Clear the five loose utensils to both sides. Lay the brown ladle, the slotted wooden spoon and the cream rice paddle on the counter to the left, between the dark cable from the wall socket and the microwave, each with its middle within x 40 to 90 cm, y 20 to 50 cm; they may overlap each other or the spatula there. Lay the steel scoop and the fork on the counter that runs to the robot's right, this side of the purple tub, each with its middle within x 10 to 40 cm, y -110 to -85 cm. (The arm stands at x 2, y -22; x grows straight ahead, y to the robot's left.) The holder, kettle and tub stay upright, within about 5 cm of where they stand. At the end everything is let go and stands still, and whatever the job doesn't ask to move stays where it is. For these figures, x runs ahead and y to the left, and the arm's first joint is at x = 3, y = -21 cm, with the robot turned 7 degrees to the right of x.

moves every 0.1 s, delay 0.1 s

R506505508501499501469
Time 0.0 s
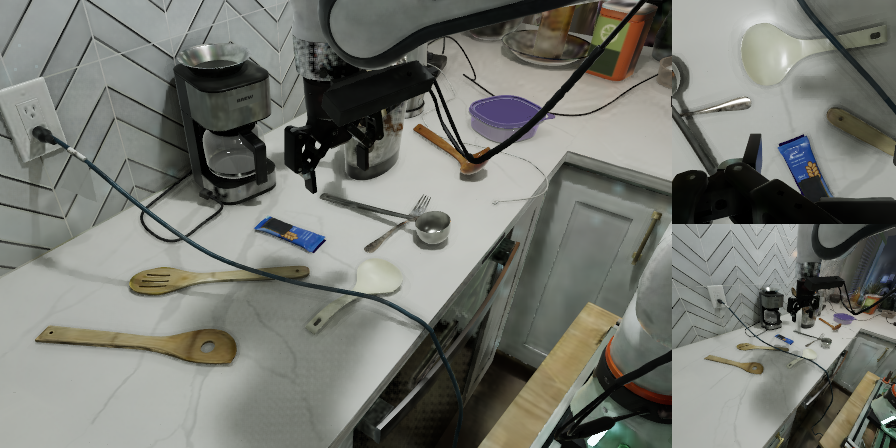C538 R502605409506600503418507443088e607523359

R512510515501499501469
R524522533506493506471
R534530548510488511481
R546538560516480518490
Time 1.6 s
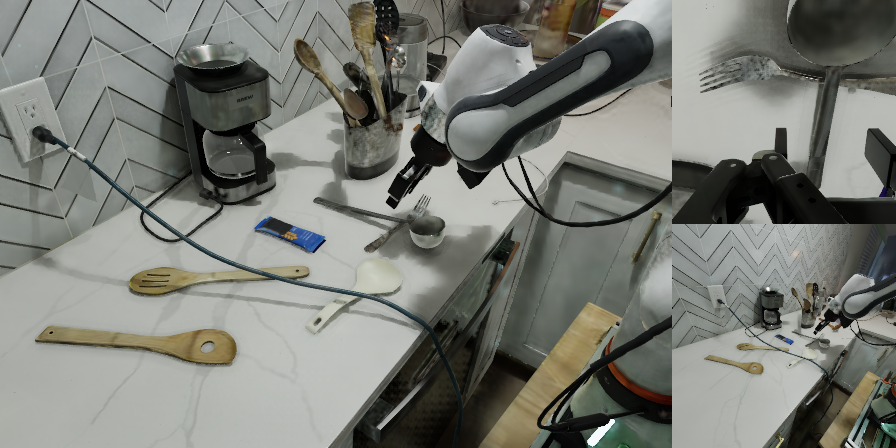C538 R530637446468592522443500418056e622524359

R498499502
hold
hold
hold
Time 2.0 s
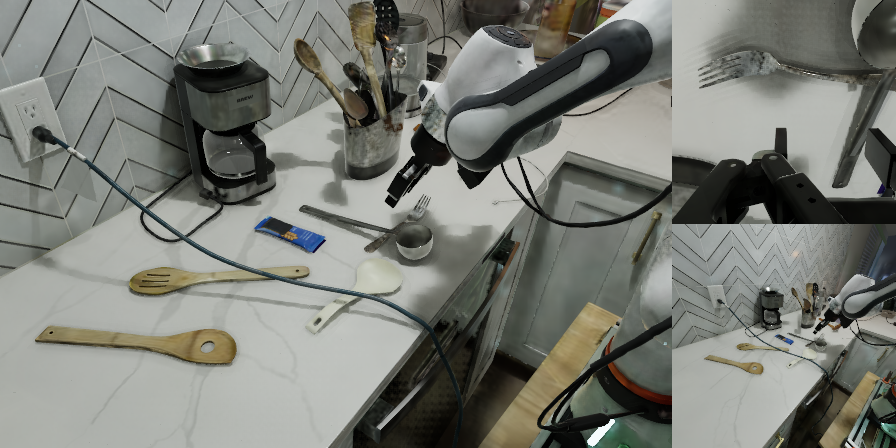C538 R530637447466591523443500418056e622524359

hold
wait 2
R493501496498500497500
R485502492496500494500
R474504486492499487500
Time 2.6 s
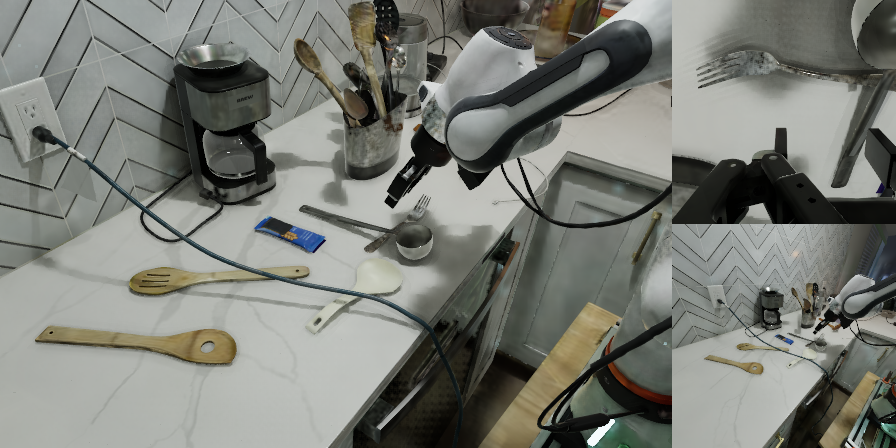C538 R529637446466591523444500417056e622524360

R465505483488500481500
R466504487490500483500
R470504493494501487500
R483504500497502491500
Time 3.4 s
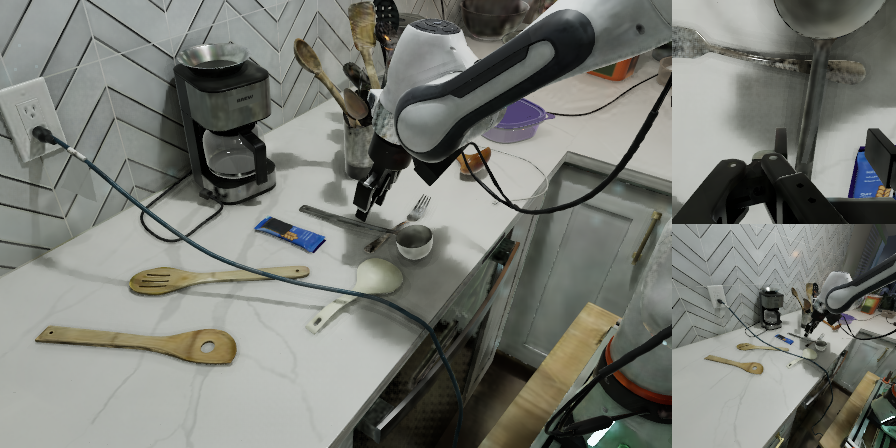C538 R516640440479597511446498416056e610523365

R504496502501502496500
R503497502501502497500
R502498502501502498500
R502499501
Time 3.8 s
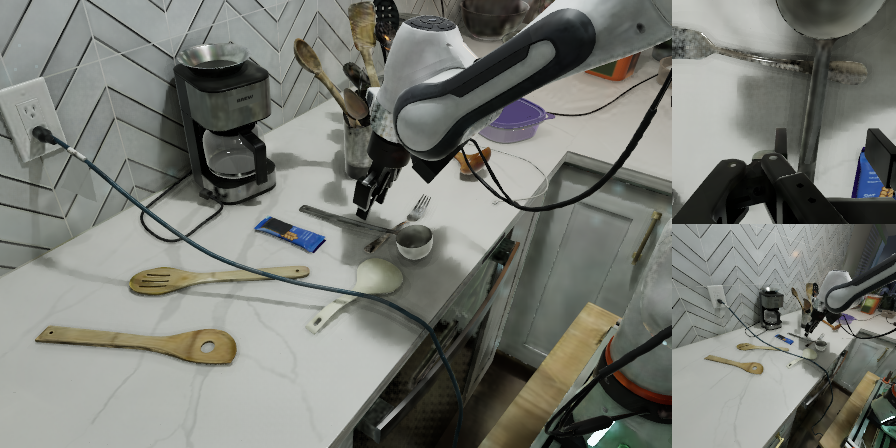C538 R517639440482598511445500416056e610523365

R502500501
hold
hold
hold
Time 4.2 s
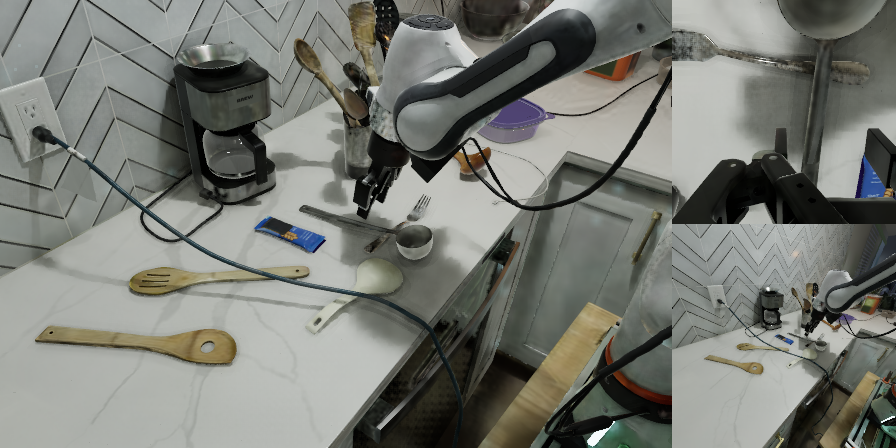C538 R517639440483598512444500417056e610523365

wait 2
R500503500
R499506500
R499507500
R498510501
R498512501
R497512502
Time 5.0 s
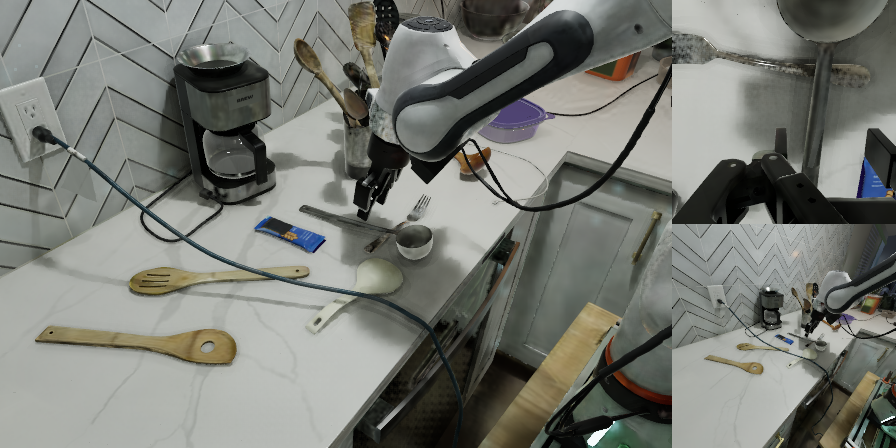C538 R517640440483598511444500417056e609523366

R496512503
R495512503
R495511503501499501500
R495512503
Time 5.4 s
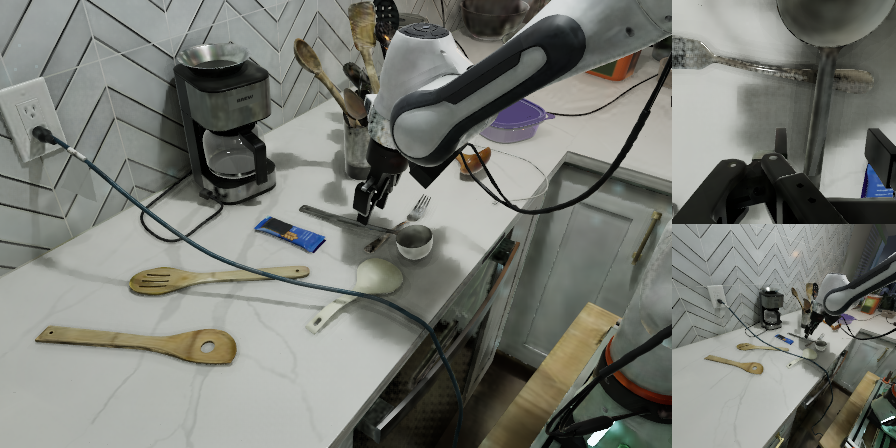C538 R517642440484598511444500417056e608523367

R495512503
R495511504
R494512504
R494512504
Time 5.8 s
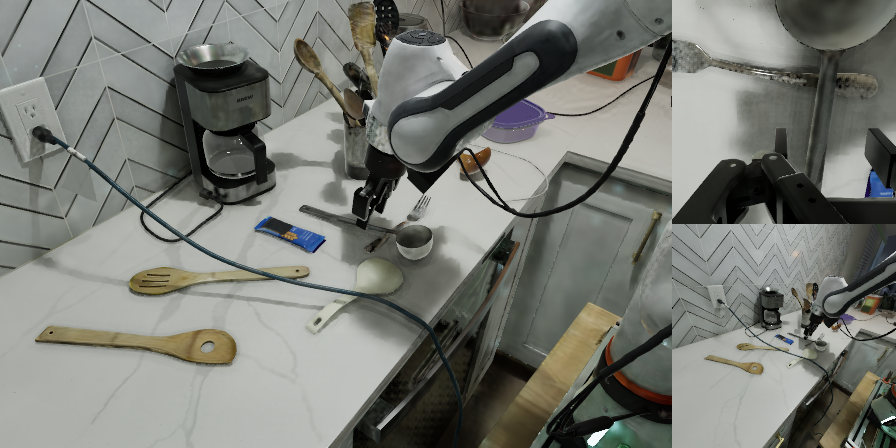C538 R517645440485598511445500417056e606523368

R494511504
R495512504
R495512504
R495510504
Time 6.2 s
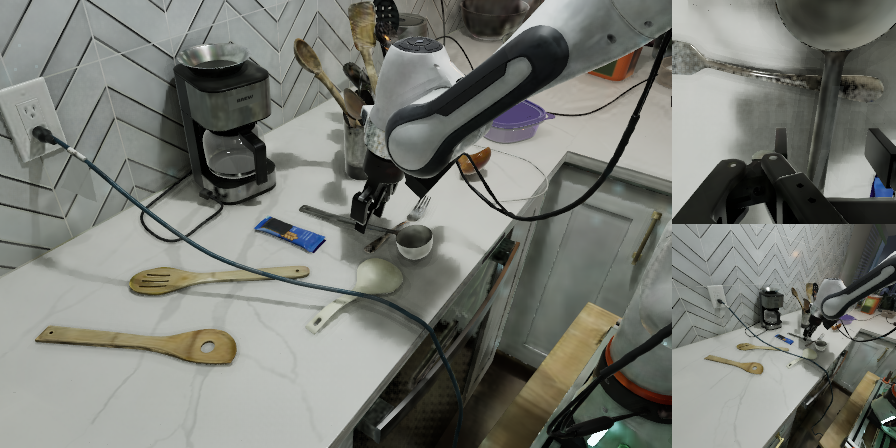C538 R516648441485598511445500417056e604524370

R495509503
R495509503
R495509503501498502500
R495509503
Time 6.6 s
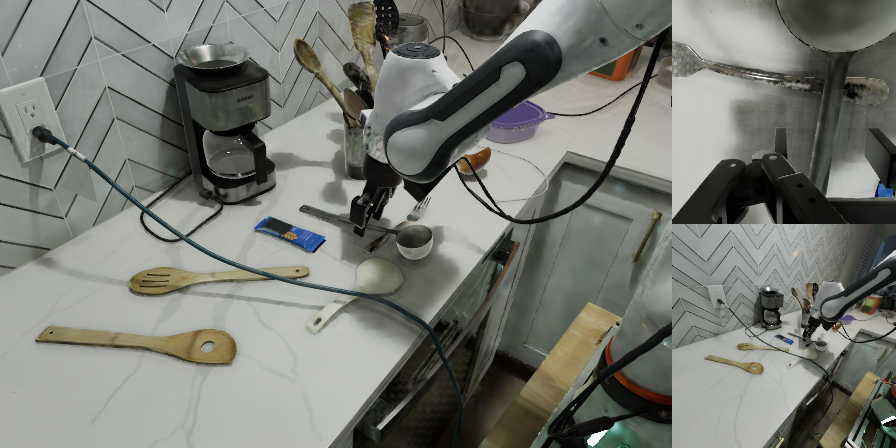C538 R516650441485598511445500417056e602524371

R495510503501498502500
R495510503501498502500
R494510503501498503500
R494509503501498503500
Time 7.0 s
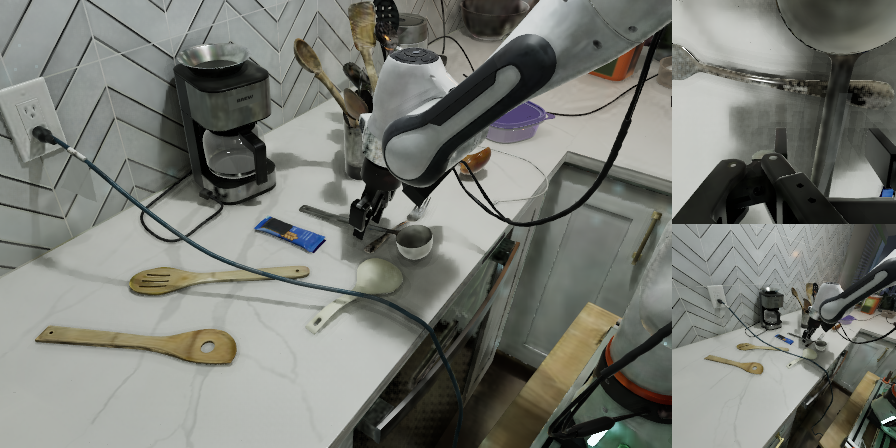C538 R516652441485598511445500417056e601524372

R494509503501498502500
R495509502
R495509502
R494509503501499503500
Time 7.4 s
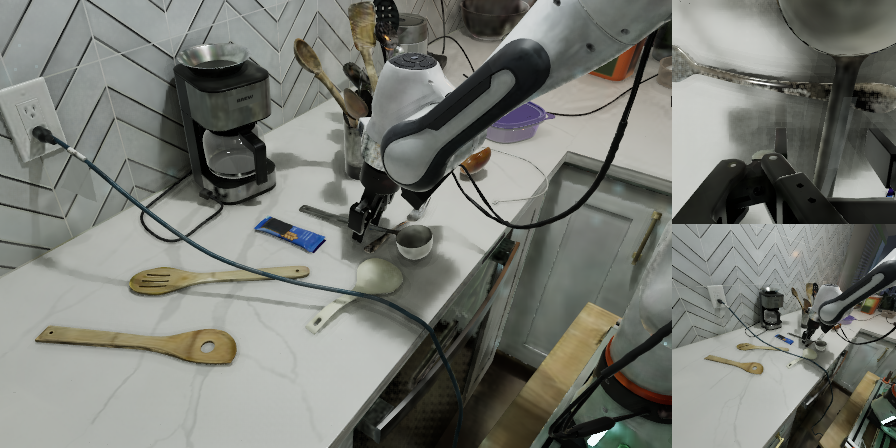C538 R516654441485598511445501417056e600525373

R494510503501499503500
R494510503
R495510502
R495512502
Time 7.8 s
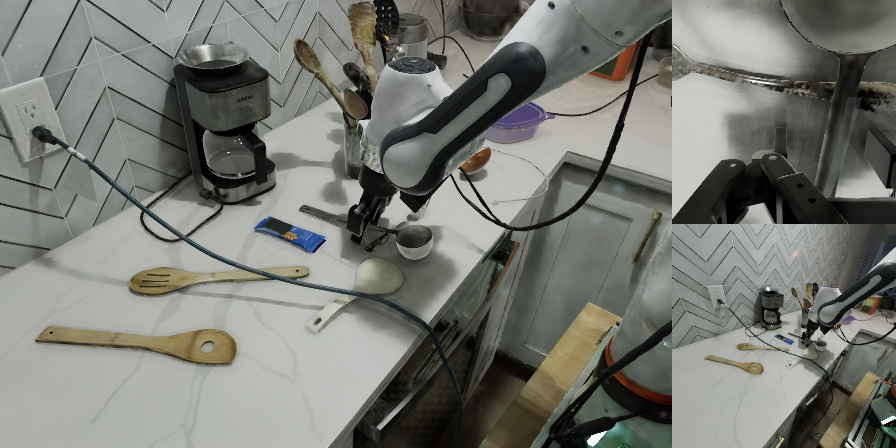C538 R515655442484598511445501417057e599525374

R495514502
R495516501
R495518501
R500500500500500500500
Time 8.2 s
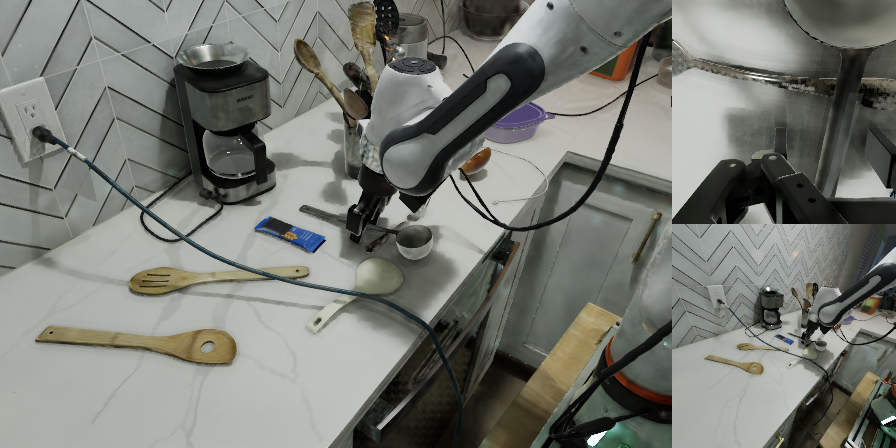C538 R515655442484598512445501417057e598525374

hold
hold
hold
R500499500500500500460
R501498500500500500460
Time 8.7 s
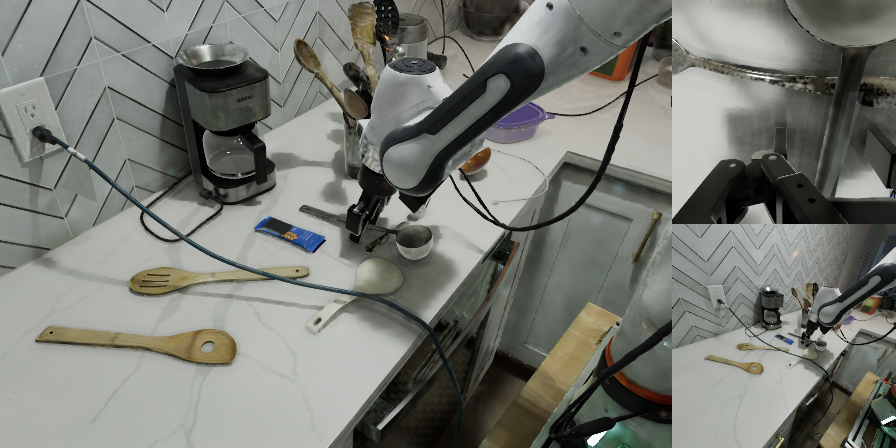C538 R514655443483598512445501417055e598525374

R501498499500500500460
R502500499500500500460
R502501499500500500465
R503501499500500500474
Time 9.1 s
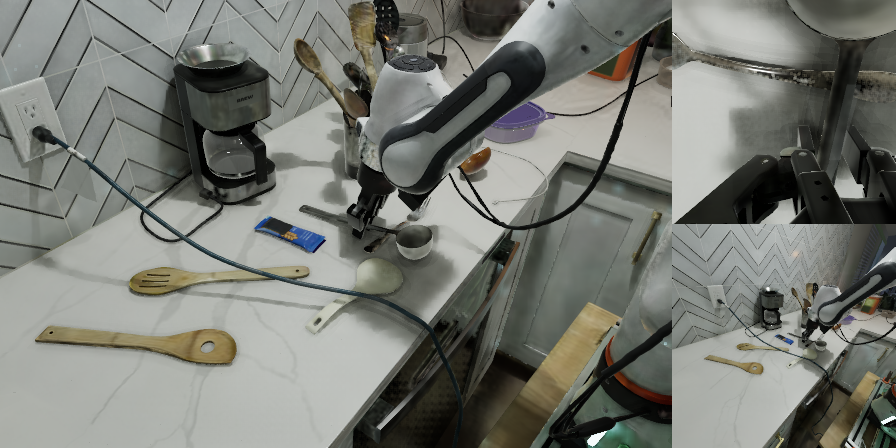C538 R514654443483598512445501417025e599525374

R503501499500500500477
R503501499500500500477
R503501499500500500477
R503501499
R503501499
R503501499
R502501499
R501501499
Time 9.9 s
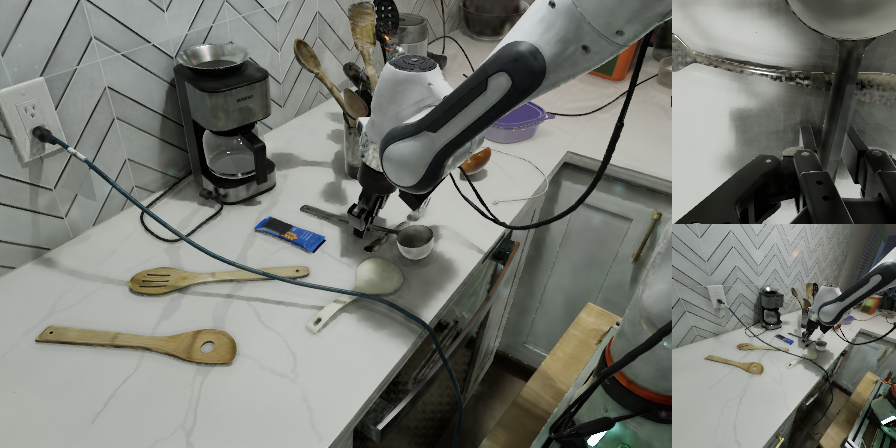C538 R514654443483598512445501417024e599525374

R500501498
R500501498
R500501498
R503490499
R507480499
R518458502
R526437505
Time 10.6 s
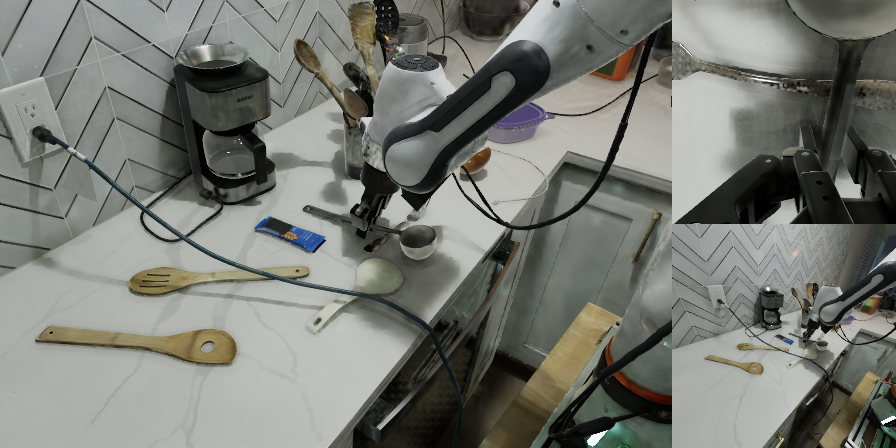C538 R516653442484598512444501417024e601524372

R543428514
R557427521
R572443530501501502490
R580459535501502501490
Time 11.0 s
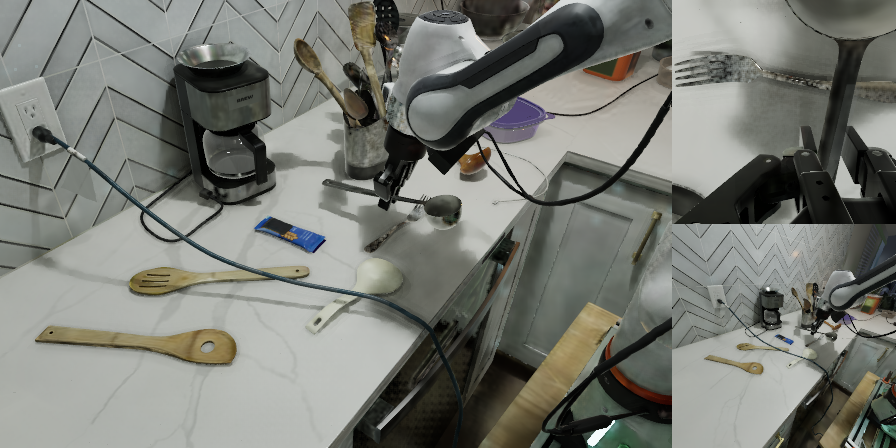C538 R528637446485598511443500418024e613523364

R583475538501505501490
R582484540502507501490
R579489543502510501490
R577490547502512501490
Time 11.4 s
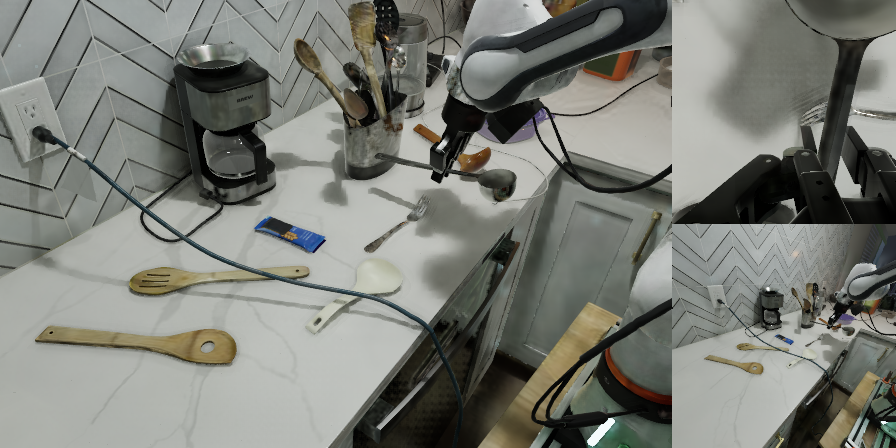C538 R554631457485598512437500422024e624524357

R573490554502515501490
R569489561502517500490
R563489573502519500490
R557490583502521499490
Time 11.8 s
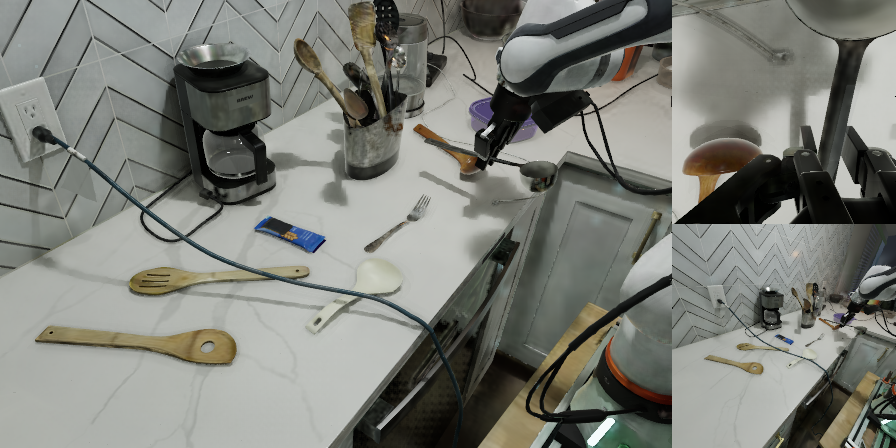C538 R577631469486598514425499434024e625525357

R550493594501522498490
R544496600501524498490
R538498605501525499490
R536499608501526500490
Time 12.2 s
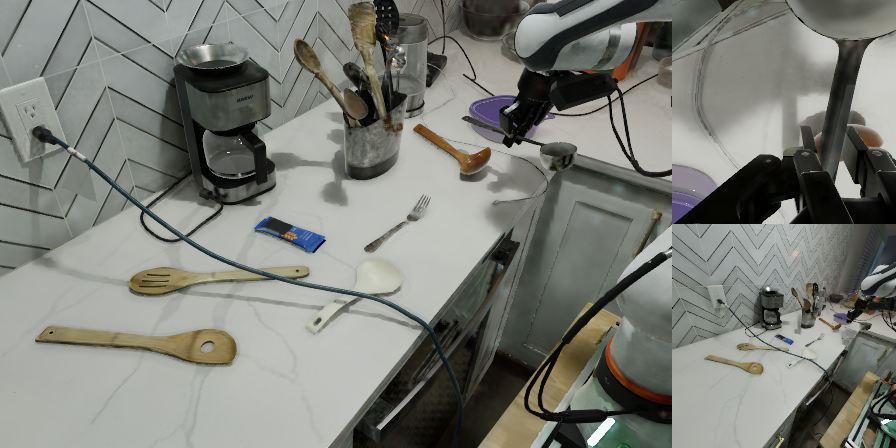C538 R595629489490598518412500452024e619524369

R539500607501526500490
R542500605501525500490
R551501597500524500490
R558501589500523500490
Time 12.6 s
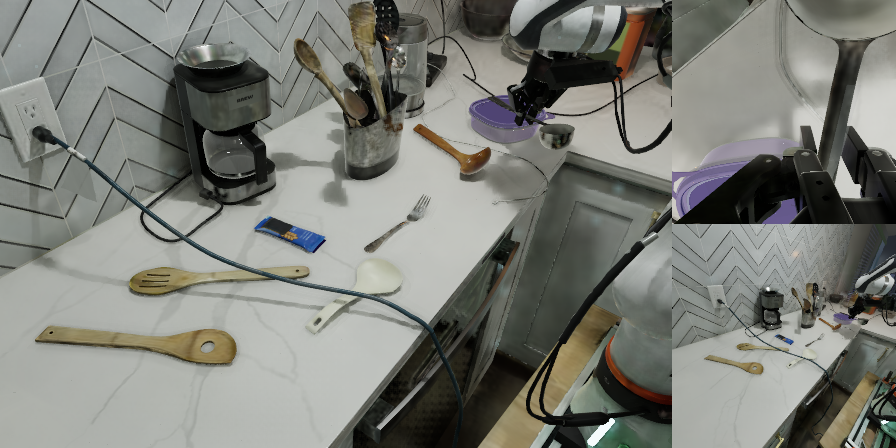C538 R609630514496598520403501475024e609527389

R567501577500522500490
R573501566500520501490
R578501554500517501490
R580500545501515502490
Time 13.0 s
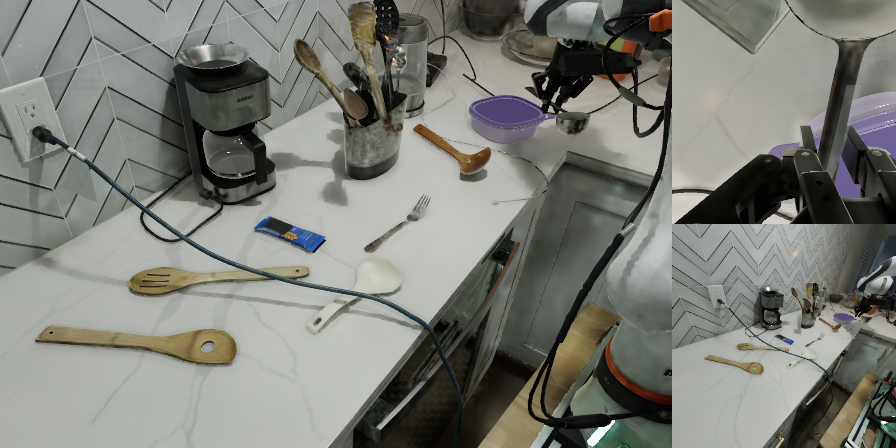C538 R631631531502598520400502498024e605535406

R581501540501512502490
R581502537501508502490
R580508533501504502490
R579514531
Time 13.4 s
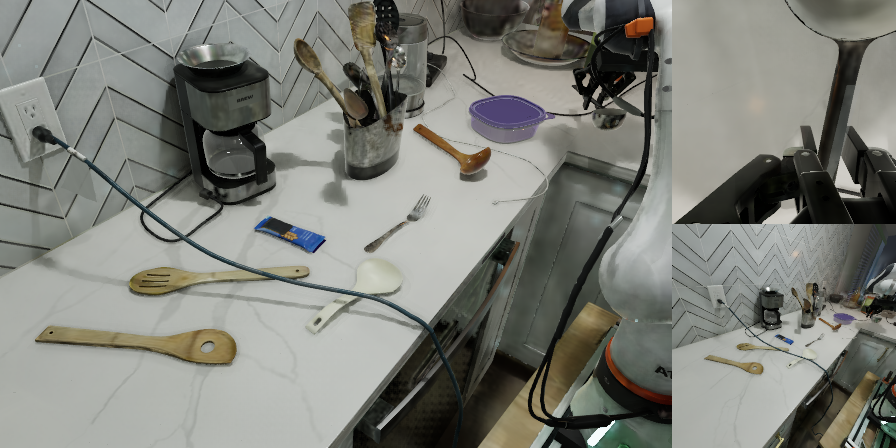C538 R659632537505598519401503513024e611542416

R566525525502498503490
R553533521502497503490
R532537516502496503490
R517536514503496503490
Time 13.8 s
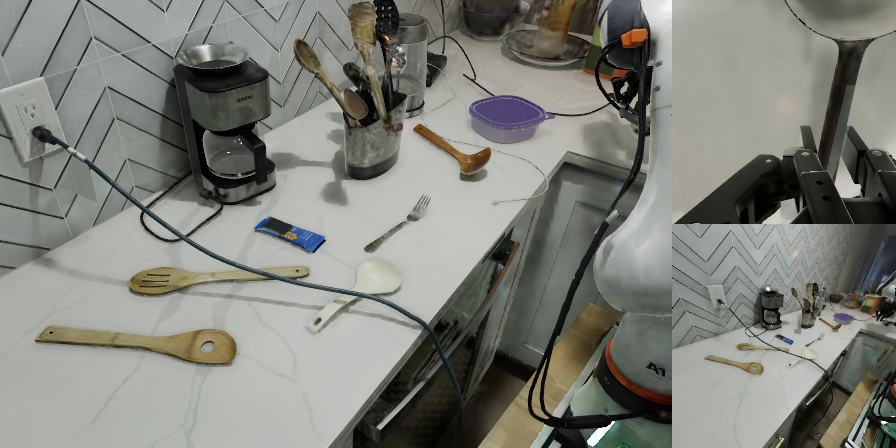C538 R682639537506598517401503515024e618550424

R505529515504496503490
R500524515505497502490
R498518514505497502490
R497515512505497502490
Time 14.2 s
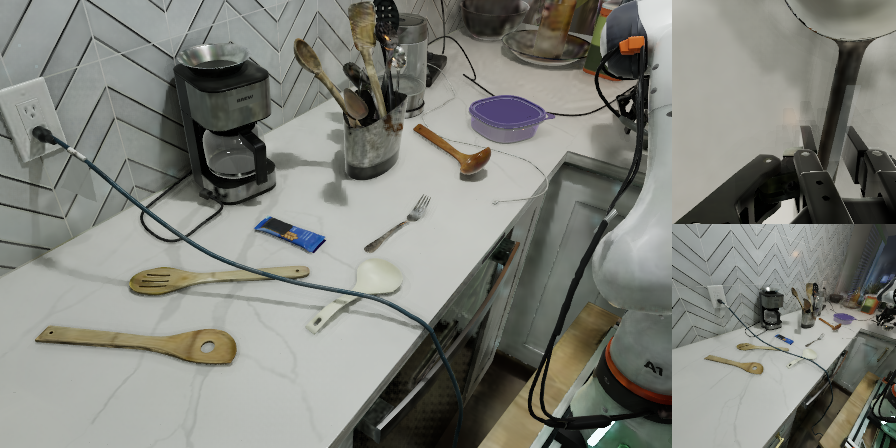C538 R686648536506599516401503514024e621554428

R496512511505498503490
R497510511505498503490
R496507512505498503490
R496506513505498503490
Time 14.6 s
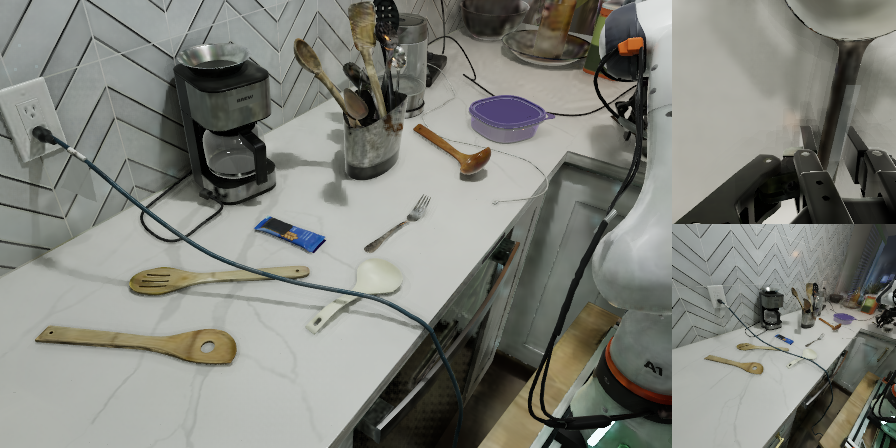C538 R687652535506599516401503514024e621554428

R495506513505498503490
R495506513505498503490
R495506513505497503521
R495506513505497503521
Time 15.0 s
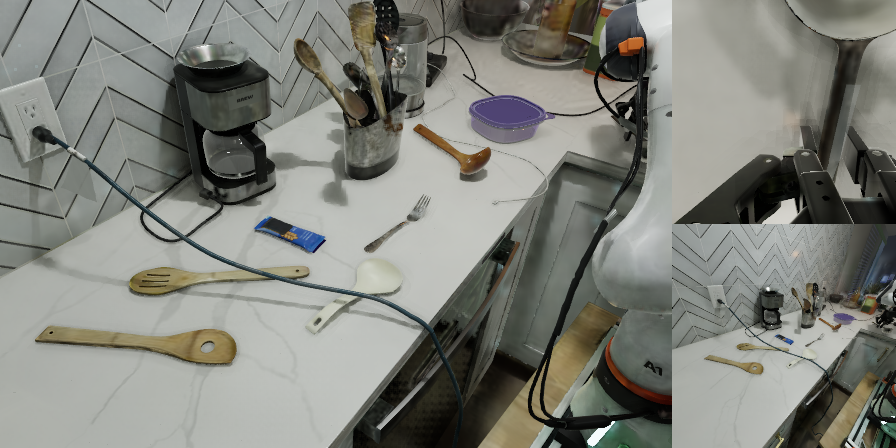C538 R687652535505599516401503514024e621554428

R495505513504498503521
R495504514505498502513
R496503512504498502505
R498501509503499501500
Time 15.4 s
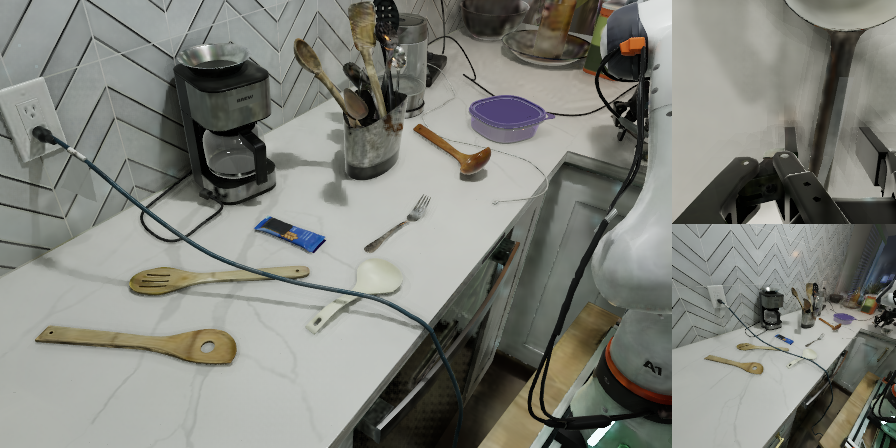C538 R686653537504598519401501513045e622555428

R500500506
R501499504
R501499503
R501500502
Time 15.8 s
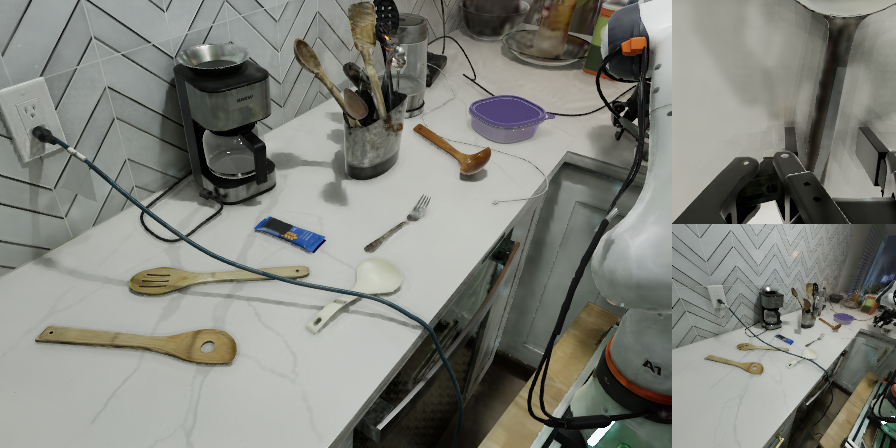C538 R685653538503598521401500512045e622555428

hold
hold
hold
hold
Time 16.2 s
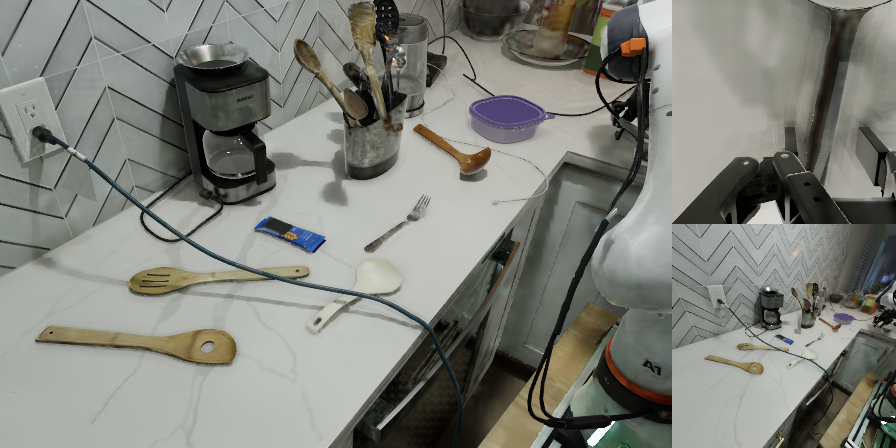C538 R686653539503598521401500512045e622555429

hold
R500489499
R501478498
R496461496
R490447491
R470443484497499501500
R453444477496499500500
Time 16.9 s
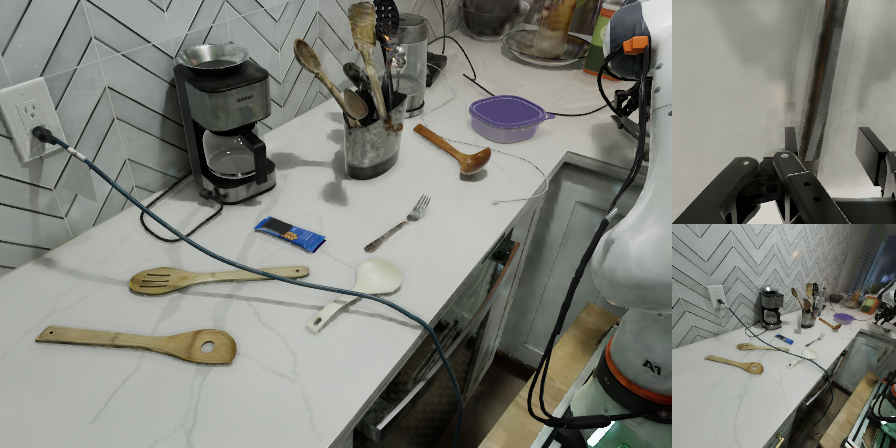C538 R685645541503597523401500511045e622553427

R431457471494496500509
R416471465493493500509
R409483461491489500506
R408490458490486499500
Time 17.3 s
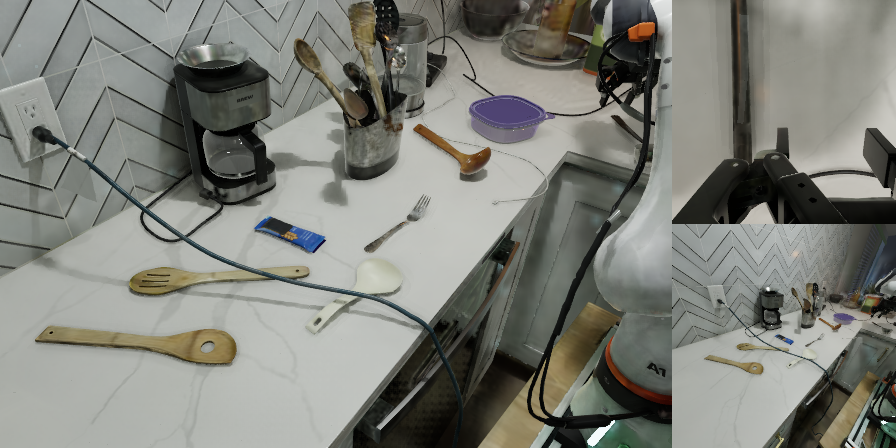C538 R667632540501598522400500505054e616545420

R410494457489484499500
R411495457489482499500
R412497459489481498500
R414498460489480497500
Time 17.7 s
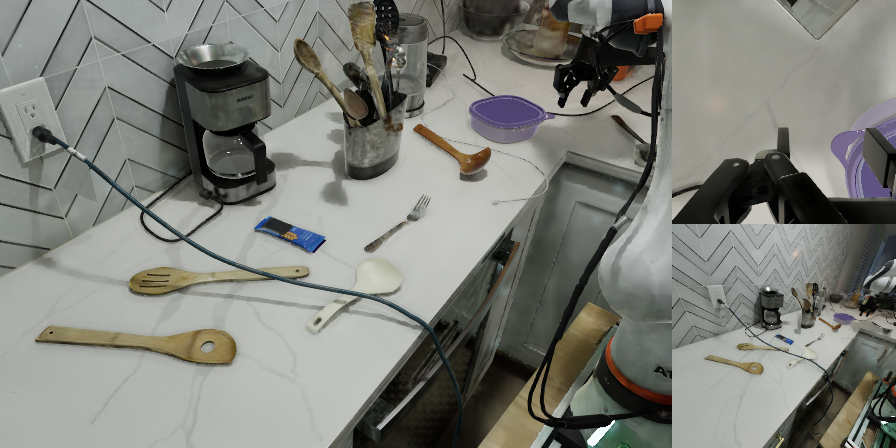C538 R639630534498599514401500486054e609539413

R415500461490481496500
R417502462490482496500
R419503462492485496500
R421504463493488496500
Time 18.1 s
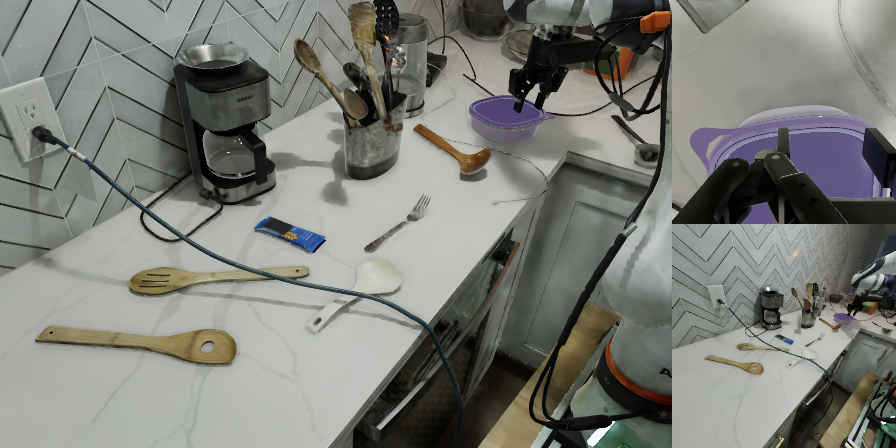C538 R611631529497600505406499466054e603537409

R424504464495493496500
R427504464496496496500
R437503466497499496500
R447503469498501496500
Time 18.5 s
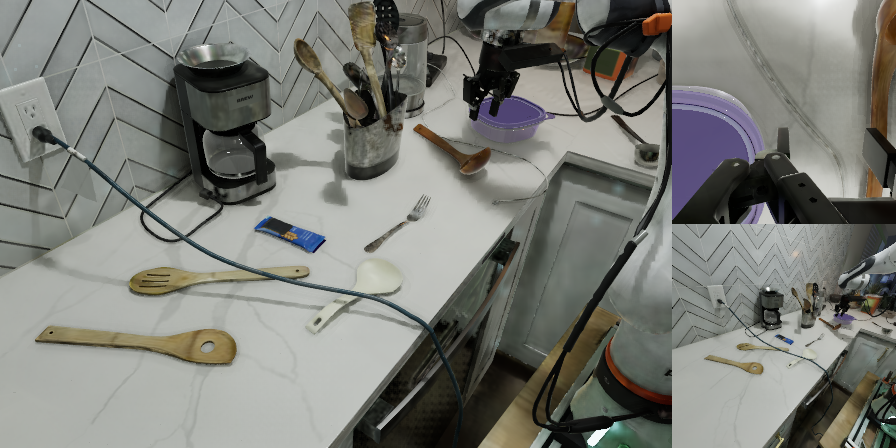C538 R584633523497600501410498457054e598536407

R463501474498502496500
R475500478499502496500
R491499482499502496500
R501498485499502496500
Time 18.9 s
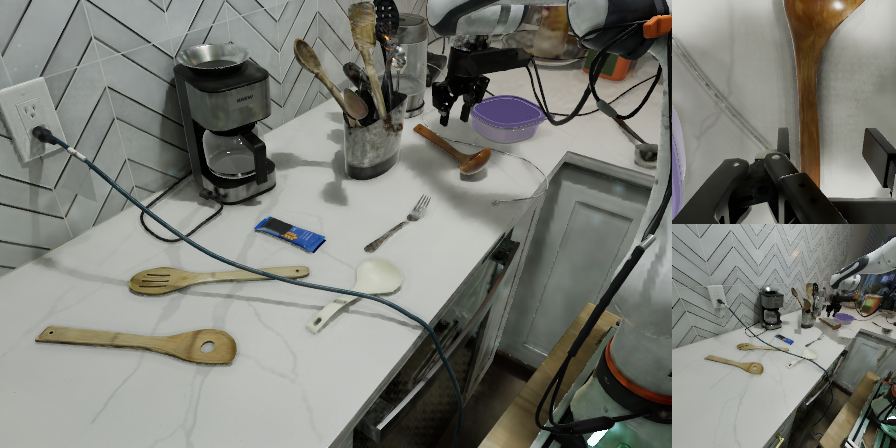C538 R569635519497600500410497456054e594537405

R508498487499502496500
R509498488499502496500
R509498488499501496500
R509498488499501496500
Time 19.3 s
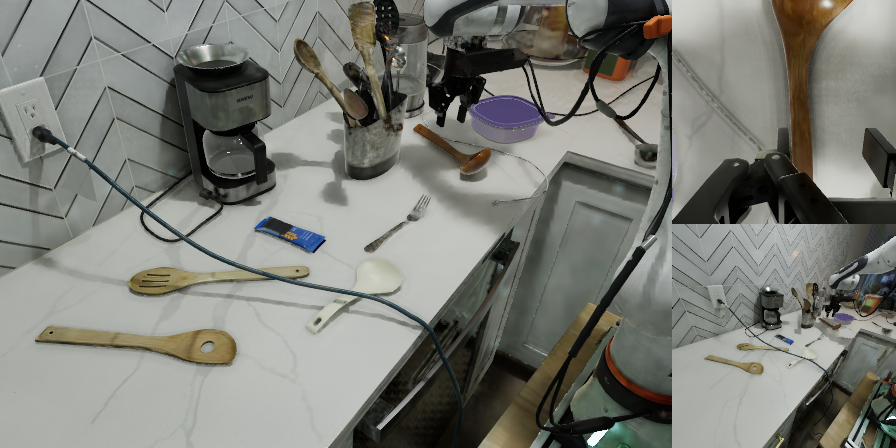C538 R568635518497600500410498457054e594536405

R508498488499501497500
R505497489
R502497492
R500498496
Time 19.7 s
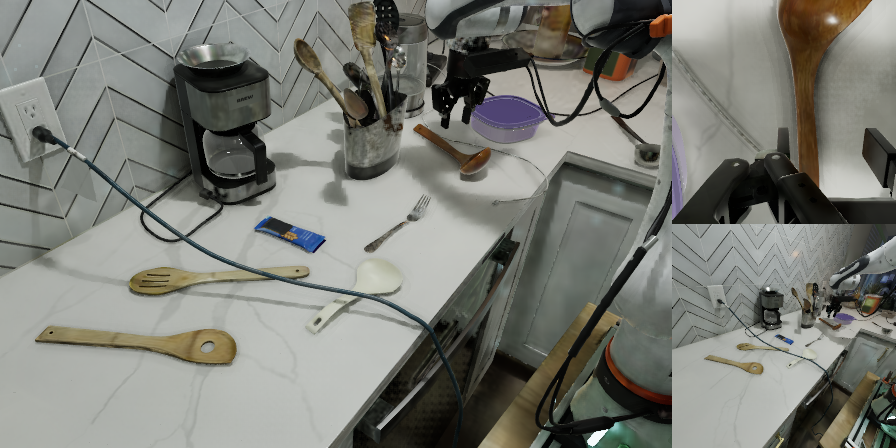C538 R570634516500600499409500458054e594536404

hold
hold
R501502502
R501502503
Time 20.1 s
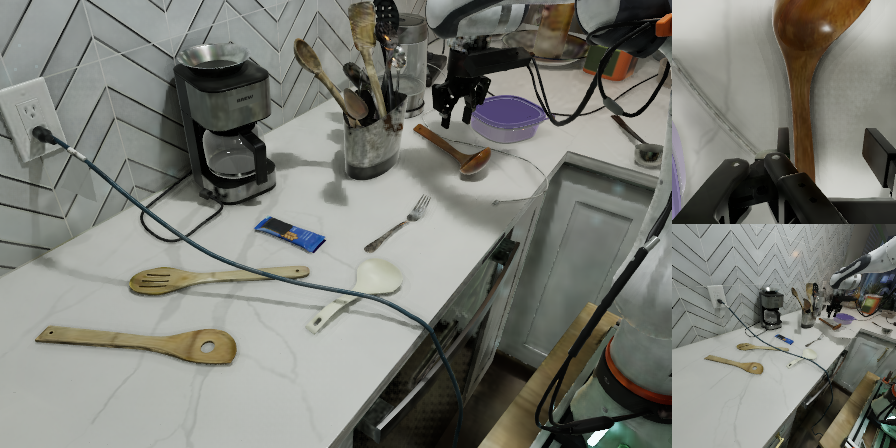C538 R570634515500600499409500458054e595535403

R500501503
R500501503
R499501503
R499501503
R499501503
R499501503
R499501503
R499501503
R499501503
R499501503
R500500502
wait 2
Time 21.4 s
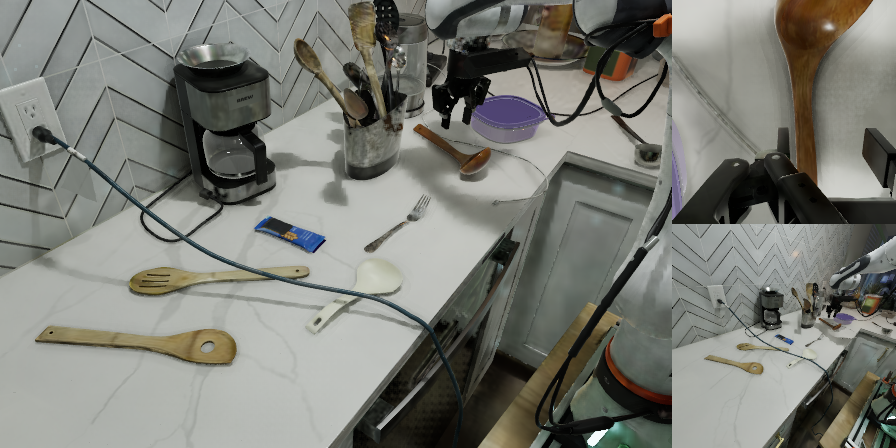C538 R570634515501600499409500458054e595535403

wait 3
R502511501500497500500
R504523503500495501500
R505538504501493501500
R506549505501492501500
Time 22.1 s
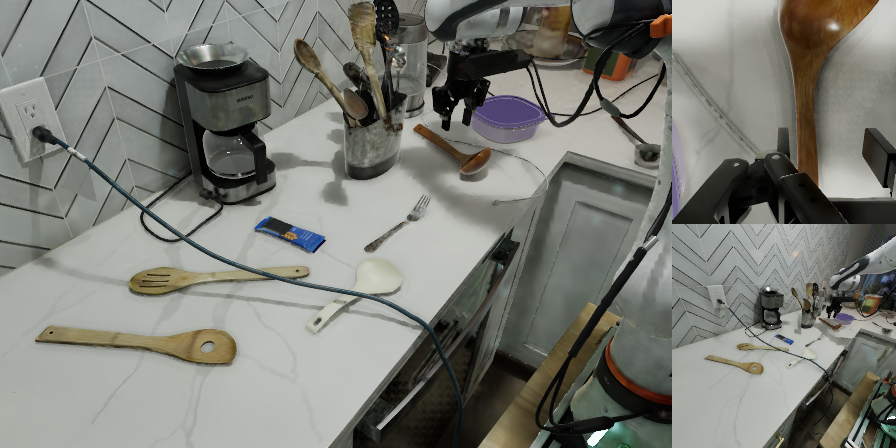C538 R570637516501600499411501455054e594536404

R505549503501494502500
R502544501501496502500
R499532500501498503500
R497523499501499504500
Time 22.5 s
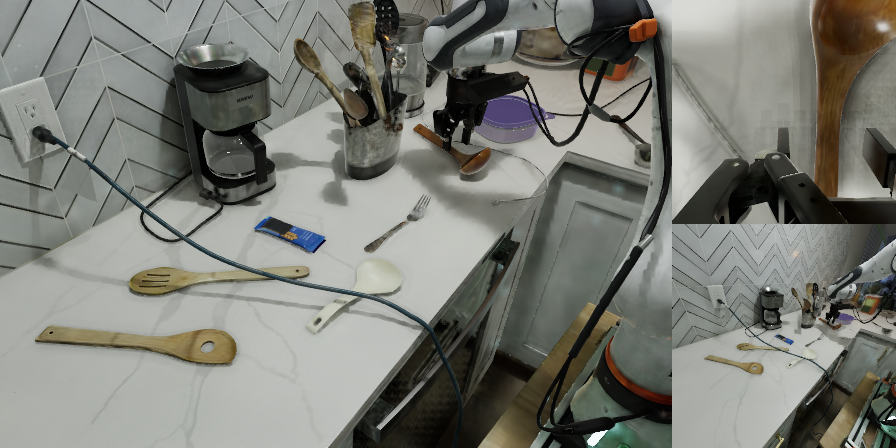C538 R573650517503600499413503450054e592539409

R496515498501500504500
R496511498501500504500
R496507497501500504500
R496505496500500504500
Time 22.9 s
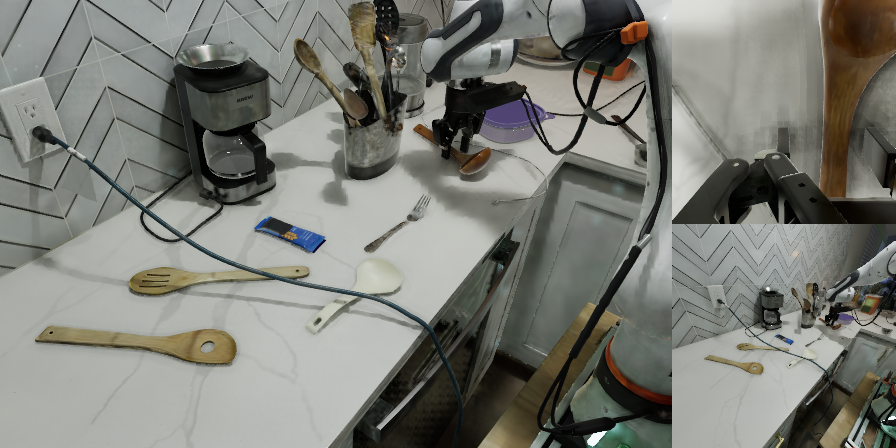C538 R573654517504600500414503450054e591541410

R497505495500500504460
R497504494500500504460
R498505495500500504460
R499506495500500503460
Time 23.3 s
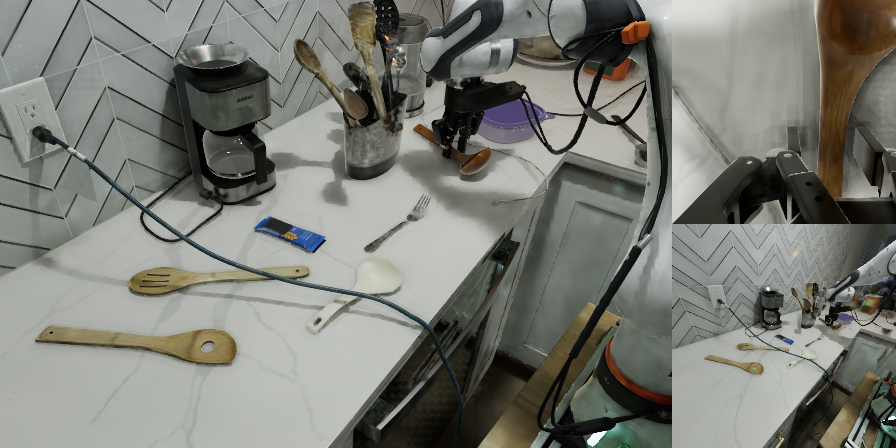C538 R572654517503600500414502449037e591540410

R500506495500500503468
R501507495500500503477
R501507495500500503481
R501507495500500502481
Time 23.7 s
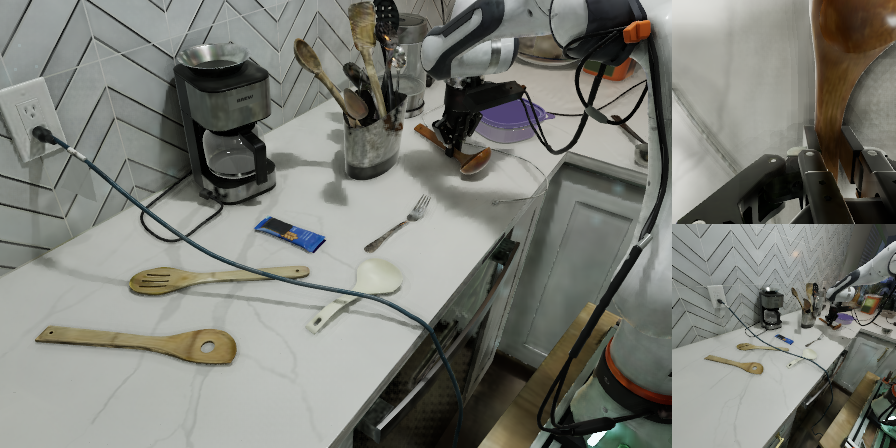C538 R572654517501600500414501449019e592540410

R501507494500500501481
R501507494
R501507494
R504497490
R507487486
R512466473
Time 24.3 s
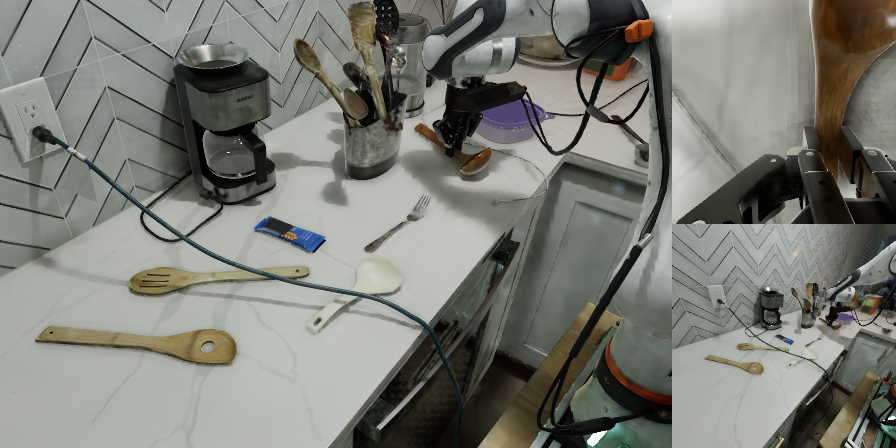C538 R572654517501600500414501449019e592539409

R515446462
R509433444
R503428427
R491440411
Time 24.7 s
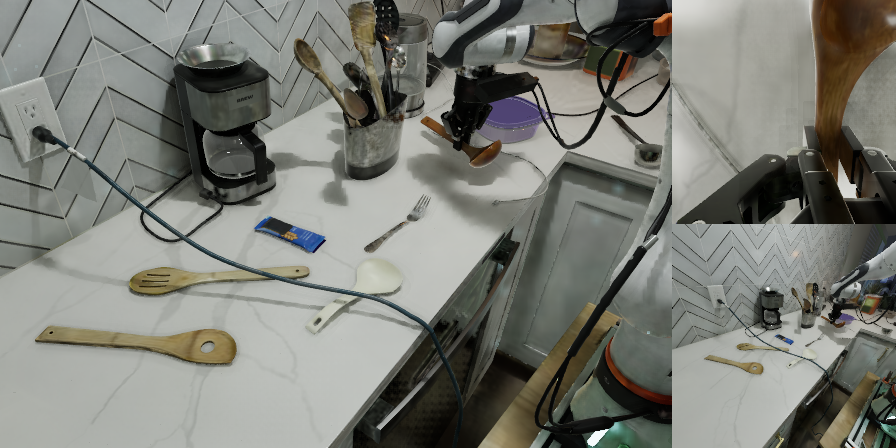C538 R574644510500600500414500449019e597534401

R481454401
R474469396
R471478396
R472483397501499498490
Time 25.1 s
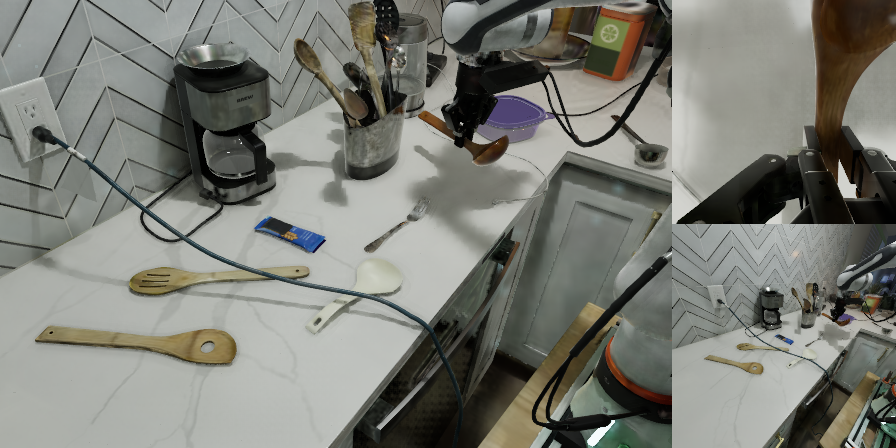C538 R567632486499600499414498448019e605525381

R473484400501497498490
R473484403502494498490
R472484407502492499490
R468485411502490499490
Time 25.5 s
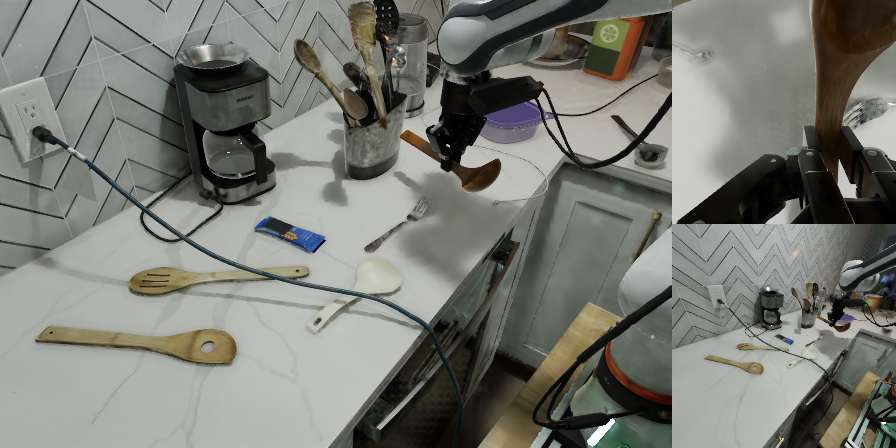C538 R555629459499600498417498444019e613523364

R463487414502489499490
R456489417502488500490
R450491420501487500490
R445494424500487500490
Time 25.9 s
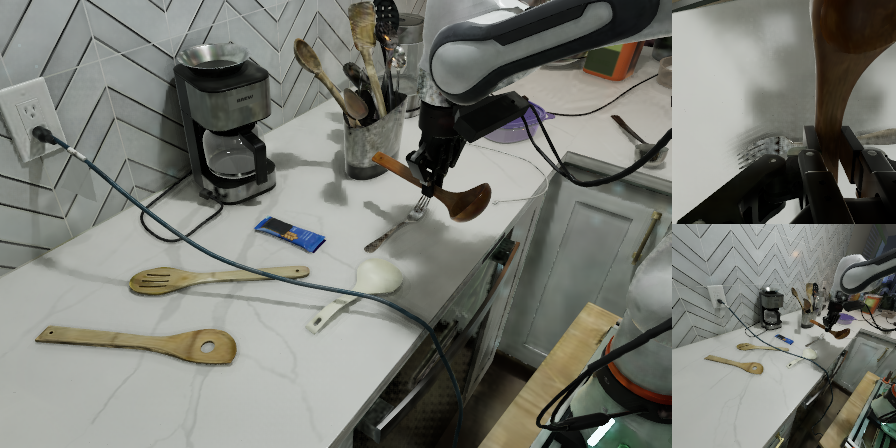C538 R541628435500600500427500432019e620524353

R442495428499486500490
R439496431499486500490
R435496434499486500490
R431496436499487501490
